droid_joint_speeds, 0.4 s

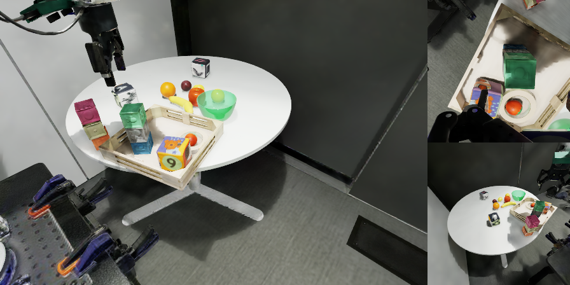R joints 12 -11 2 -145 2 133 59, 433 110 257, 1 1 -100, 72 69 1, 84. Camera 207 -418 487, 56 51 -66, 66 -75 -2

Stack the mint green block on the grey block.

[0.00, -0.01, 0.00, -0.01, 0.00, 0.00, 0.00, 0.00]
